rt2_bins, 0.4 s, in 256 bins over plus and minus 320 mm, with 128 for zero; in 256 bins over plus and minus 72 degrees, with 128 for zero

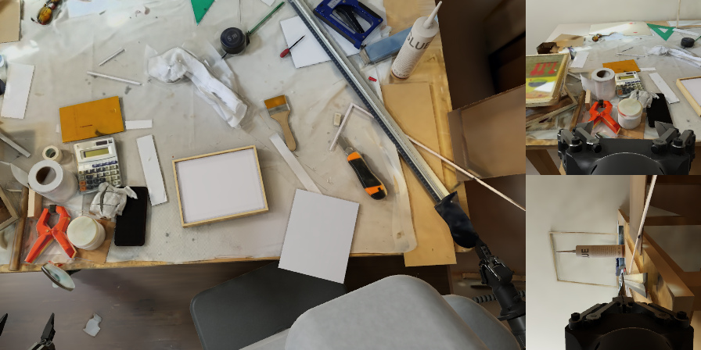R 101 -493 61, 100 0 -4, -4 0 -100, 1. L 294 455 238, 76 -30 -57, -37 -93 0, 89. Camera 127 41 1193, 26 -11 -96, -38 -93 0

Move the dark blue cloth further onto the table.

0 127 137 126 128 131 131 255 128 128 128 128 128 128 0
